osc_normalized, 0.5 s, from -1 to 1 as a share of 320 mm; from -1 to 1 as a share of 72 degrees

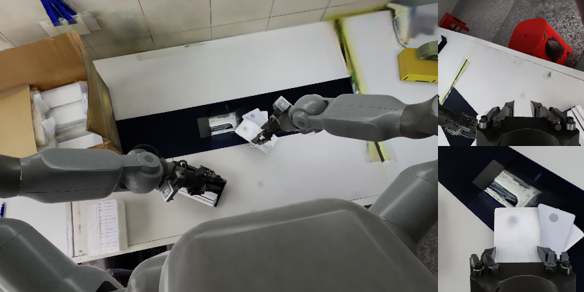R 423 -214 64, 15 36 -92, 67 -72 -17, 72. L 242 -38 204, -14 -69 -71, -49 67 -56, 30. Camera 113 -4 1081, 28 -5 -96, -19 -98 0

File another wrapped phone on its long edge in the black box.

[-0.476, 0.370, 0.306, 0.433, 0.387, -0.149, -0.32, -0.001, 0.001, -0.001, 0.000, 0.001, 0.001, 0.32]
